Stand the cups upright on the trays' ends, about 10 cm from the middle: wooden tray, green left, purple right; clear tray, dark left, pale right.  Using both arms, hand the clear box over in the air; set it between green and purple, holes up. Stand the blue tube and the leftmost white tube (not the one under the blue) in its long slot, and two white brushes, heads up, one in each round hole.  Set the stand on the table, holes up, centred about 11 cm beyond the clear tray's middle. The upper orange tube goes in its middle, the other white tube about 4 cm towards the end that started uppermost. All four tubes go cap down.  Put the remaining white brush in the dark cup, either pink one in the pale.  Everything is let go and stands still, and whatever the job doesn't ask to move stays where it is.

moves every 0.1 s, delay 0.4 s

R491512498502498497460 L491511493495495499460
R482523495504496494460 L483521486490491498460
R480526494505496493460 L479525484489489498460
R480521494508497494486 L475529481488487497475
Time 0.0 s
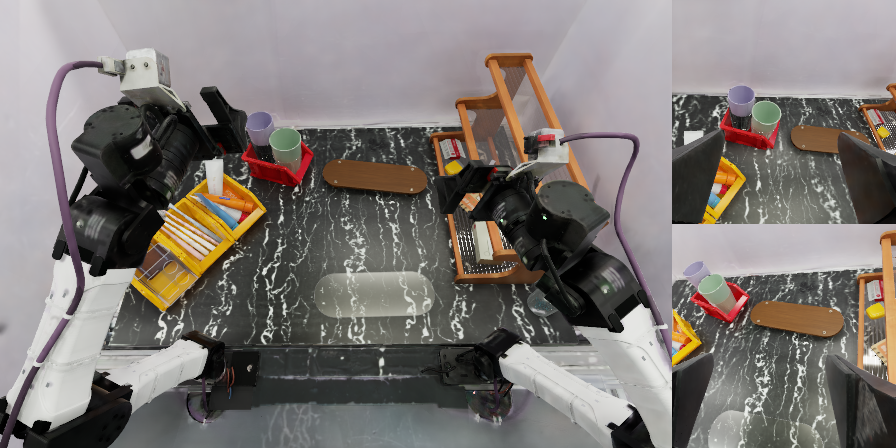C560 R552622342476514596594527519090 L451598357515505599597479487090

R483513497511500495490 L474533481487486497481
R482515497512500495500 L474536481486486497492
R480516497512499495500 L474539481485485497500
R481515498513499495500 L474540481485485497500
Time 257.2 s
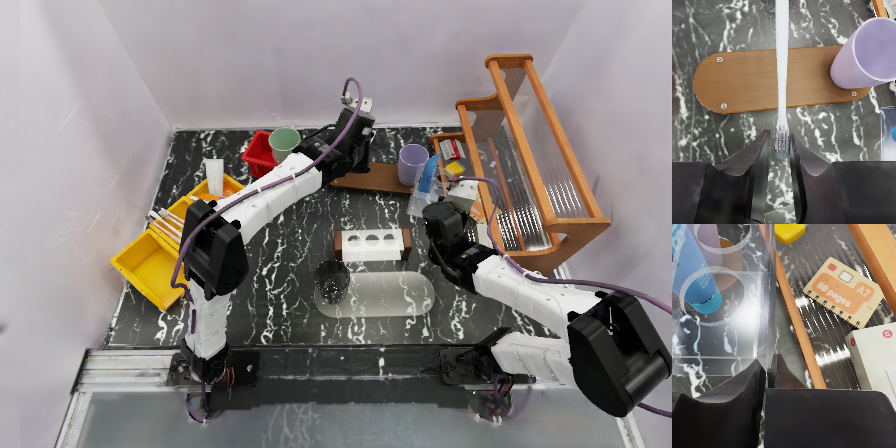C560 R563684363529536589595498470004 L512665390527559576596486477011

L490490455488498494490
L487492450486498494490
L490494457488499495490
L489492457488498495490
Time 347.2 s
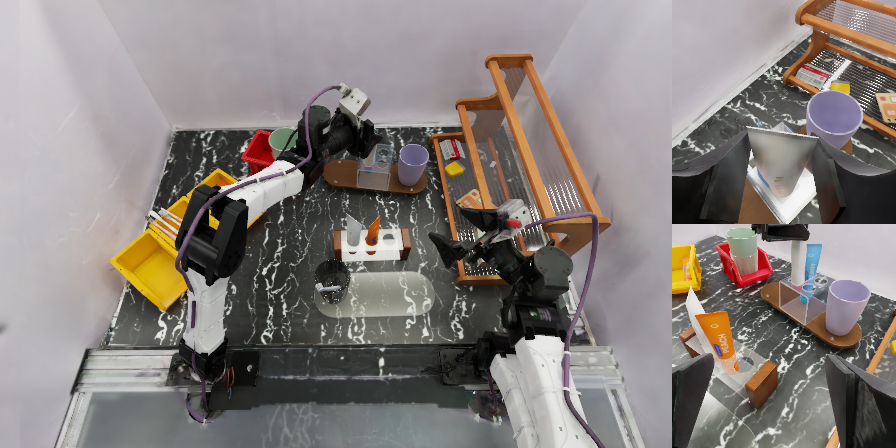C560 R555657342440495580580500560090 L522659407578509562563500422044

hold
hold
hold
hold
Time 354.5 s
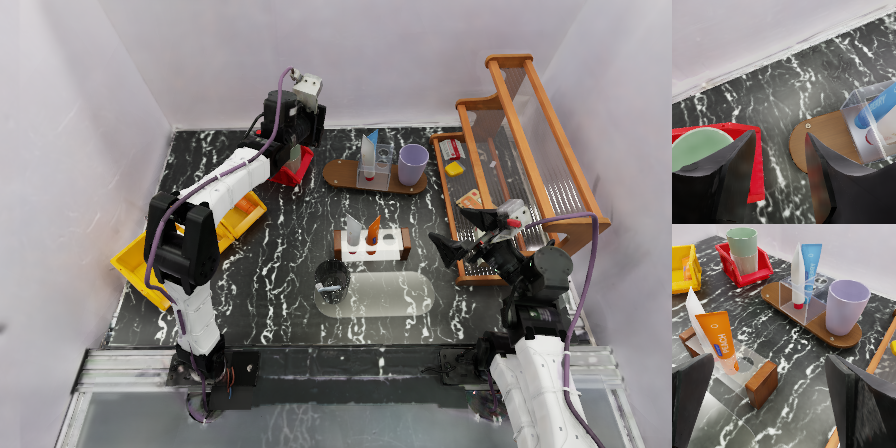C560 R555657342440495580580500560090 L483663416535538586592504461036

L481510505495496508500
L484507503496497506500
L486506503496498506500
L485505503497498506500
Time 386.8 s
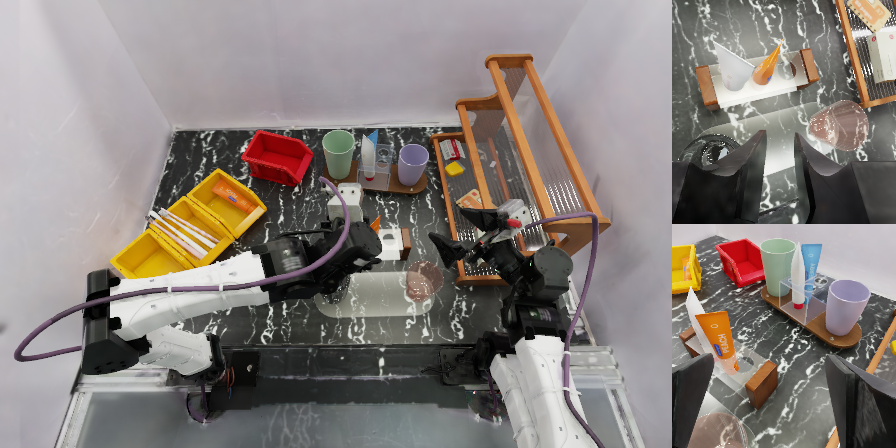C560 R555657342440495580580500560090 L508658331531556577594472482018

L449495511490485501500
L449498510490485501500
L450501508490486501500
L451505508489486501500
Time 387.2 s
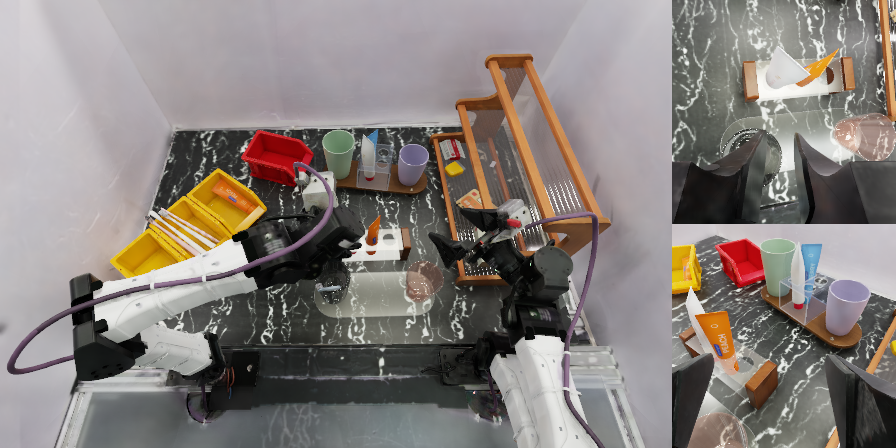C560 R555657342440495580580500560090 L496658335518563576597474498018

L451508507489487501500
L452510506488487501500
L452514505488487501500
L453518504488487501500
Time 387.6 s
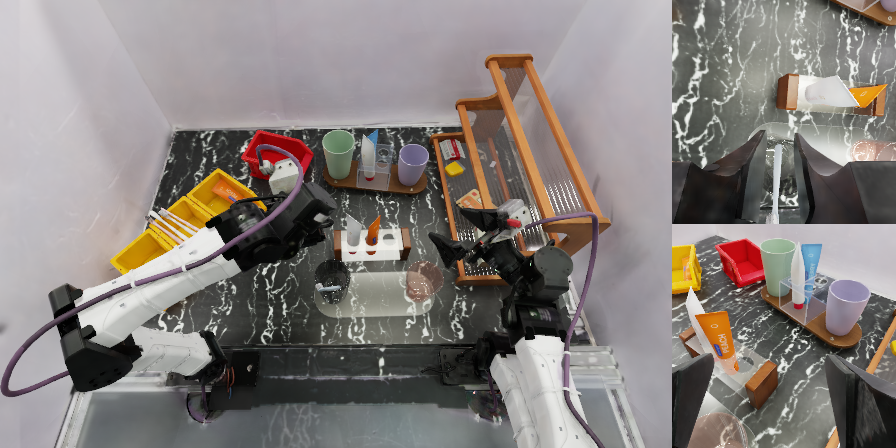C560 R555657342440495580580500560090 L481658340506568573595474516018

L453521504487488501500
L468516499490492502500
L469515499490493501500
L467516500489493502500
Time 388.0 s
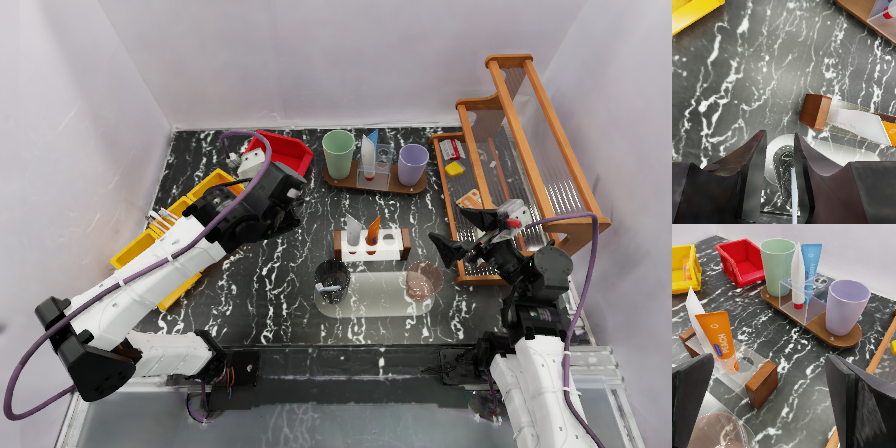C560 R555657342440495580580500560090 L465661346494574567590474536018

L458520503487490502500
L453522505487488502500
L456525504486490502500
L458525503485490502500
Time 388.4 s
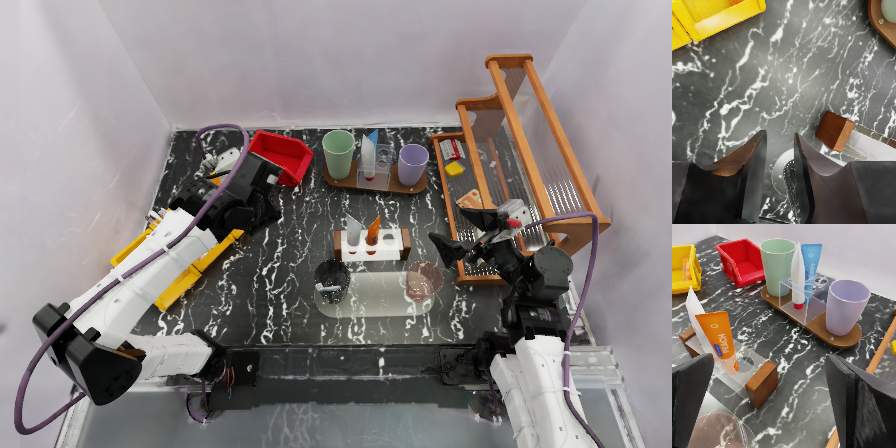C560 R555657342440495580580500560090 L457663349489577562585475547018

L472519500488495502500
L472518500488495501500
L470515501489494500500
L462516505488491500500
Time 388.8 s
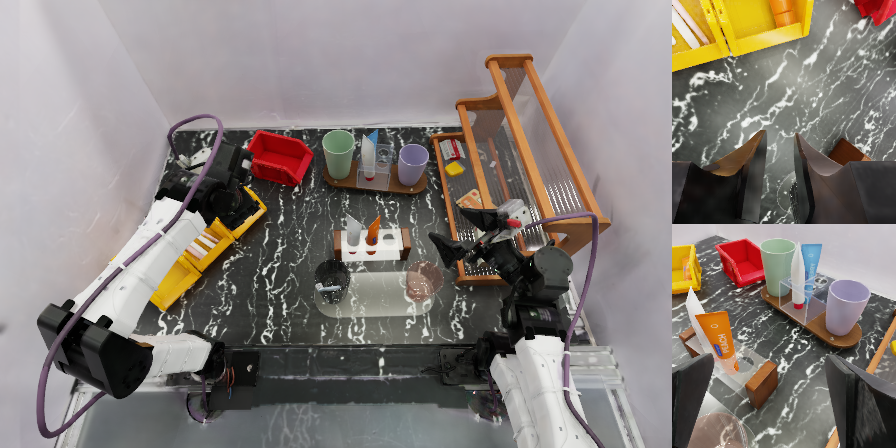C560 R555657342440495580580500560090 L442668354478582553575479563018

L470512503490493500500
L472510505491494500500
L471508505491494500500
L464509508490491499500
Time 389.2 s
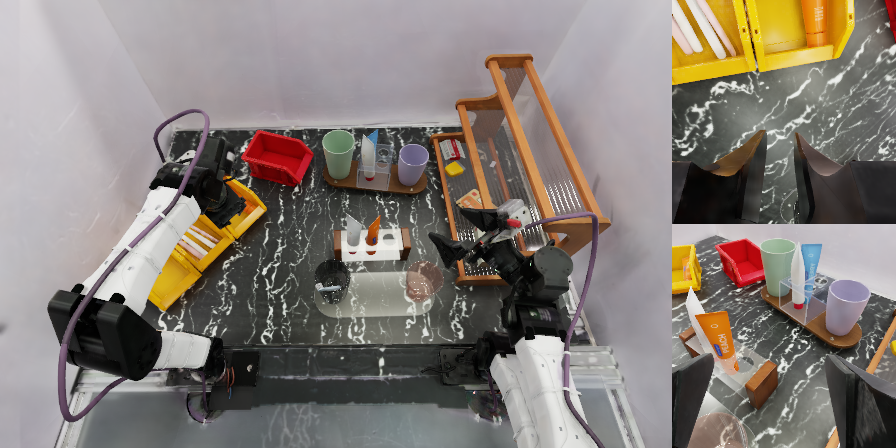C560 R555657342440495580580500560090 L432674356473586543567485573018

L470508504491493500500
L472509502490493499500
L471509503490493499500
L467509506490491499500
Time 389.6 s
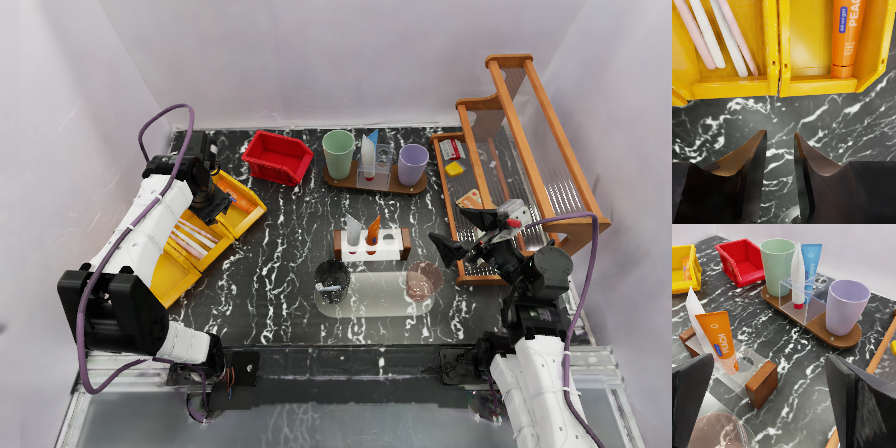C560 R555657342440495580580500560090 L422677360469589534558490581018

L463511505489490499500
L469510501489492499500
L474507500491493499500
L482504496492495499500
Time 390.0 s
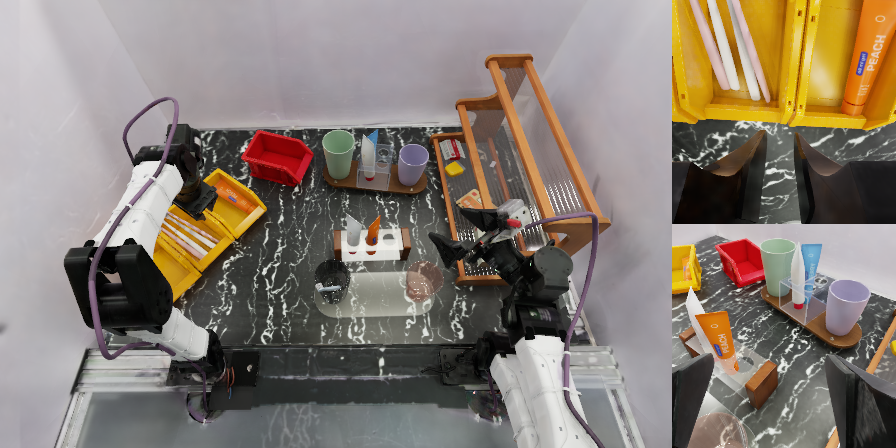C560 R555657342440495580580500560090 L412681364466591525548494587018

L485503494493496499500
L487502494493496500500
L487502495493496500500
L489501494493497500500
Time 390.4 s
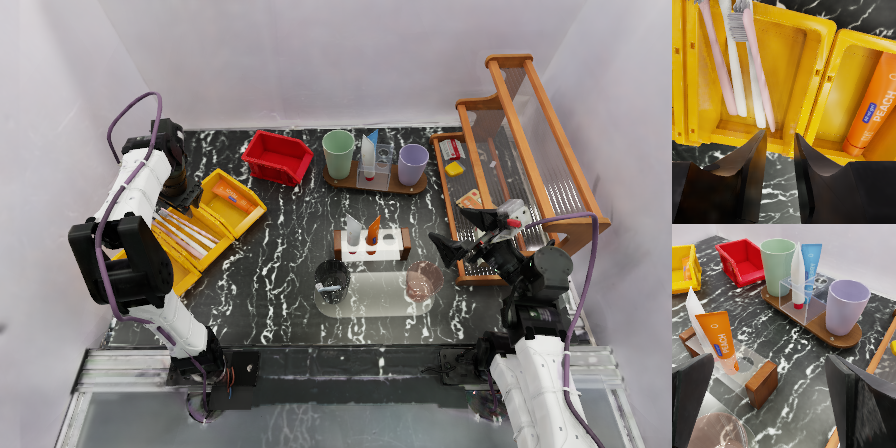C560 R555657342440495580580500560090 L403685367465592517540499592018

L489501493493497500500
L489500493494497500500
L488500493494496500500
L488501493494496500500
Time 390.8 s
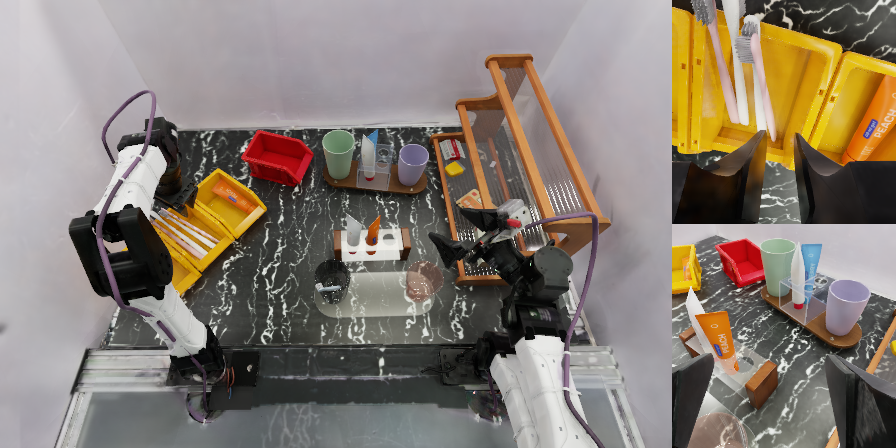C560 R555657342440495580580500560090 L400686368465593513537501593018

L489501493494496500500
L492500492494497500500
L494499491494498500500
L496498491495498500500
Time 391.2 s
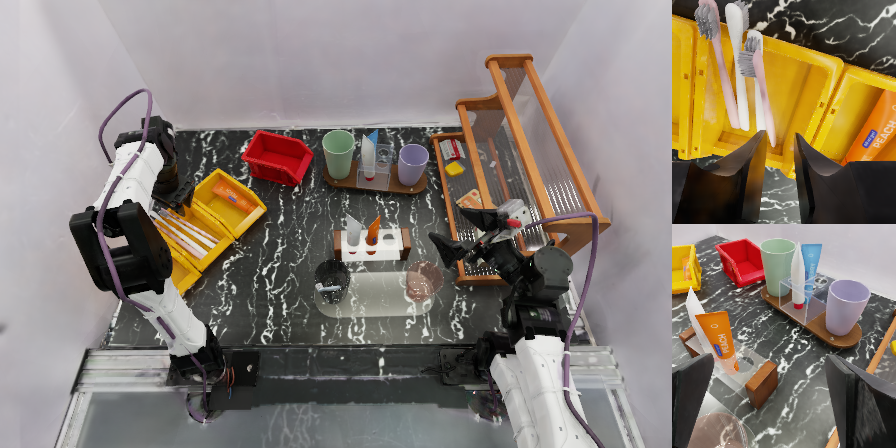C560 R555657342440495580580500560090 L398687369465593511535502594018

L496498490495498501500
L496498491495498501500
L496498490495499501500
L497498491495499500500
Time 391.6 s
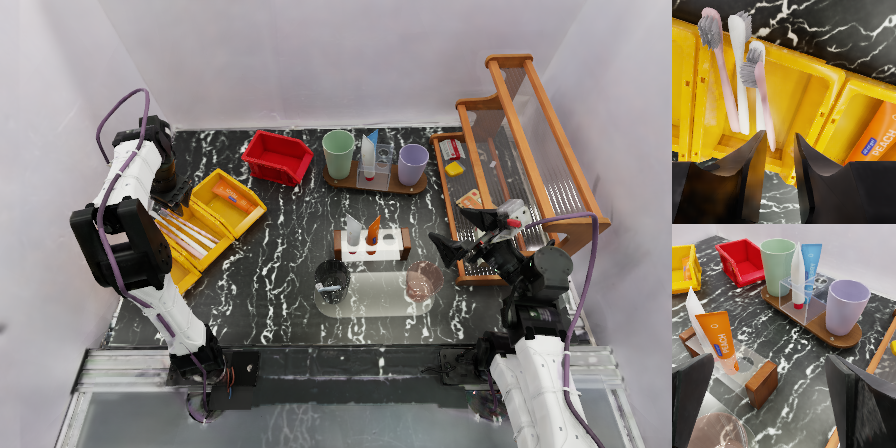C560 R555657342440495580580500560090 L397687369465593510534503594018

L497499491495499500500
L497499491495499500500
L497499491495499500500
L497499491495499500500
L497498491495499500500
L497499491496499501500
L497499493497499501500
L498499494
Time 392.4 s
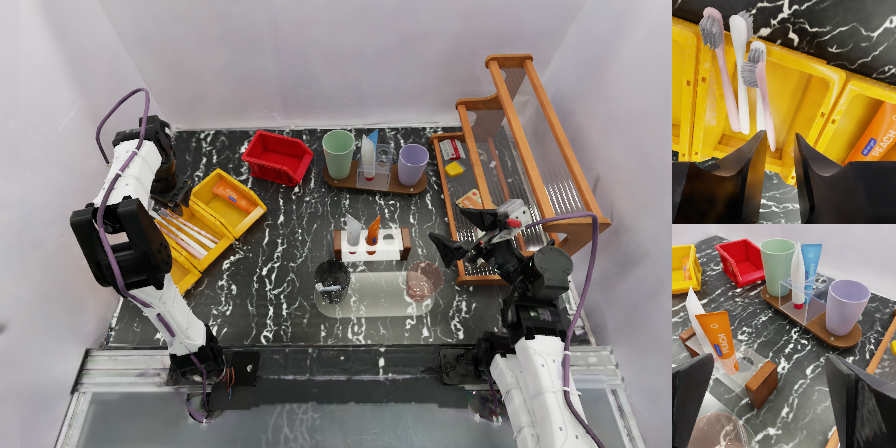C560 R555657342440495580580500560090 L397687369465593509533504594018

L498499495
L498499495
L498499495
L498499496
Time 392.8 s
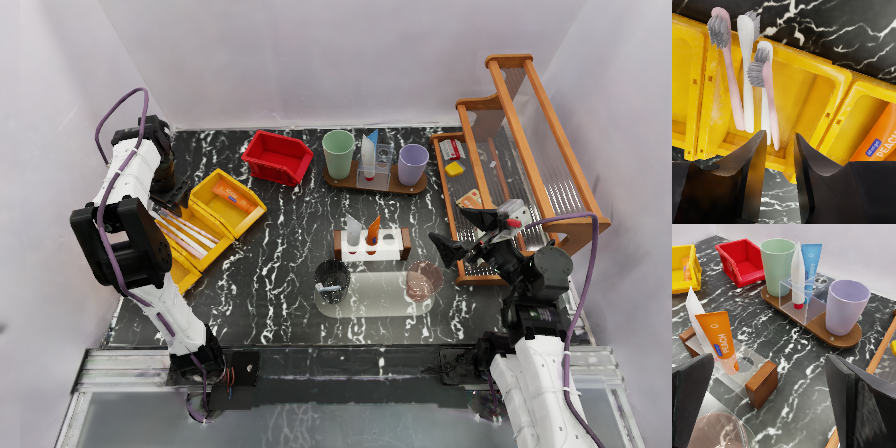C560 R555657342440495580580500560090 L396687368465593507533505594018

L498499496
L498499496
L498499496
L498499496
L499499496
L499499498
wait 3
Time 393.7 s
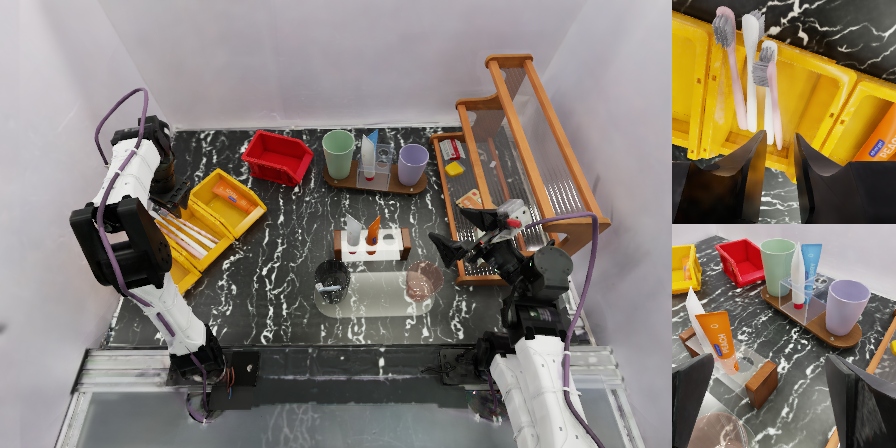C560 R555657342440495580580500560090 L396687367464593506533507594018

hold
L497507500499499501500
L494513500498498501500
L493516499498498502500
L493518500
L494518500
L495518501
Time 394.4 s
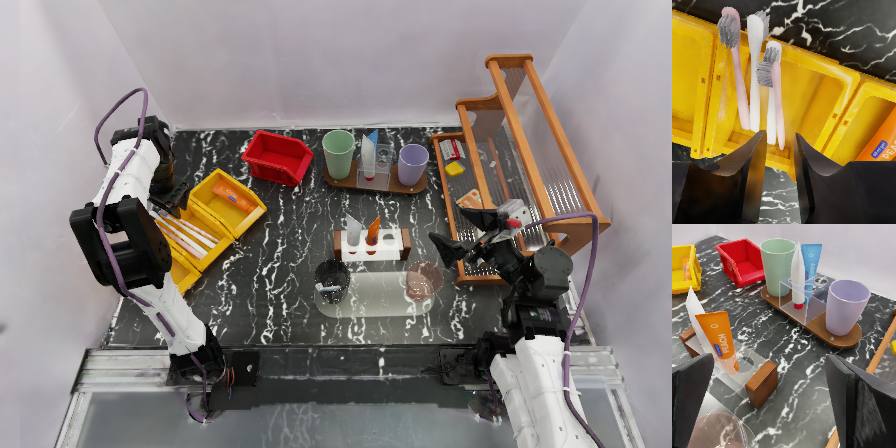C560 R555657342440495580580500560090 L395688367463593504532509595018

L495518501
L496516501
L497515501
L497515501
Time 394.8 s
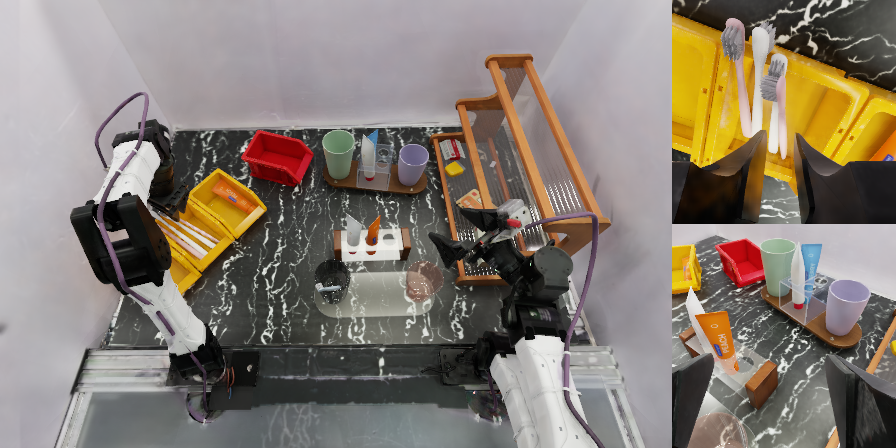C560 R555657342440495580580500560090 L394691367463593503530509595018

L497515500
L498514500
L499512499
L499509500
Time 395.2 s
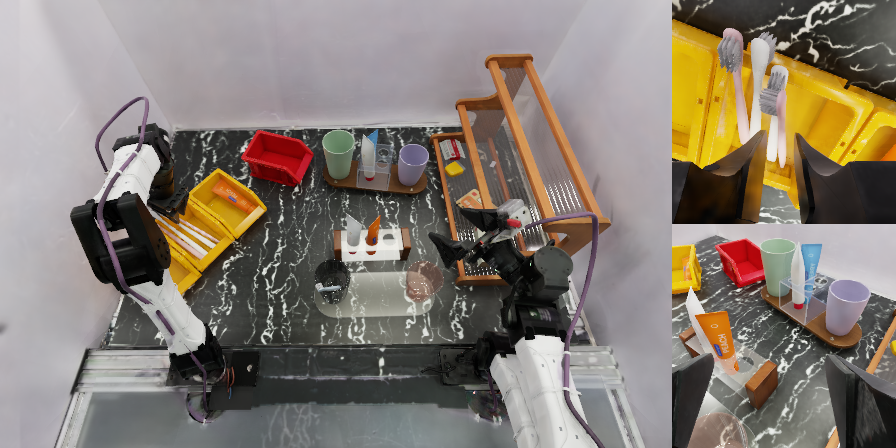C560 R555657342440495580580500560090 L392693367462593503529509595018

L500508499
L500508499
L500508499
L500508498
